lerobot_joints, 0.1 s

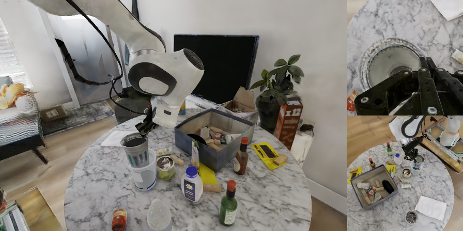R joints -4 9 -8 -130 40 117 52, 474 23 227, -11 59 -80, 99 1 -12, 5. Camera 159 -412 578, 66 59 -48, 64 -77 -6
{"j1.pos": -3.9, "j2.pos": 8.6, "j3.pos": -8.5, "j4.pos": -130.3, "j5.pos": 40.3, "j6.pos": 117.4, "j7.pos": 52.2, "grip.pos": 5}

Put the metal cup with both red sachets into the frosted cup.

{"j1.pos": -5.0, "j2.pos": 12.4, "j3.pos": -8.6, "j4.pos": -128.8, "j5.pos": 44.2, "j6.pos": 117.7, "j7.pos": 48.7, "grip.pos": 0}
